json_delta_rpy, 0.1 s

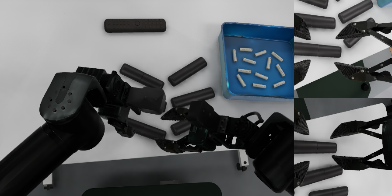R 340 56 64, 24 63 -74, 93 -36 0, 56. L 362 122 63, -10 -41 -91, -95 30 -3, 44. Camera 161 220 872, 31 -16 -94, -6 -99 14

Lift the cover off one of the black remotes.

{"left": {"position": {"x": 0.9, "y": -2.2, "z": 0.8}, "rotation": {"roll": -0.2, "pitch": 0.1, "yaw": -0.4}}}
